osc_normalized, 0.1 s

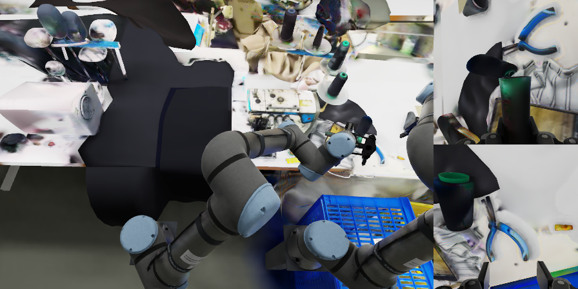R 403 -706 143, 7 34 -94, -48 -82 -33, 53. L 408 -470 136, 51 -46 -73, -75 18 -64, 27. Camera -129 25 1067, 47 3 -88, 3 -100 -2

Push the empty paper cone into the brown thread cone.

[-0.006, -0.100, -0.011, -0.098, 0.025, -0.208, -0.22, 0.000, 0.000, 0.000, 0.000, 0.000, 0.000, 1.00]
